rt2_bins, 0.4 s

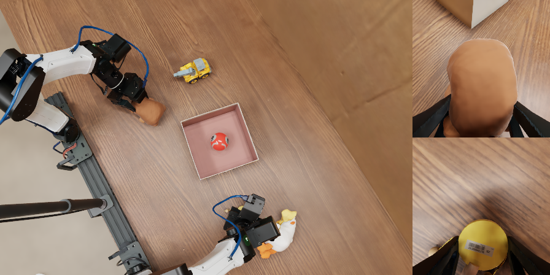R 356 -246 16, 25 21 -94, 62 -79 -1, 49. L 243 220 58, 25 -67 -70, -86 -48 15, 54. Camera 282 -126 1129, 8 14 -99, 87 -49 1

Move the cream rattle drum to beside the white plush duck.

0 128 128 129 128 127 128 66 128 128 128 128 128 128 0
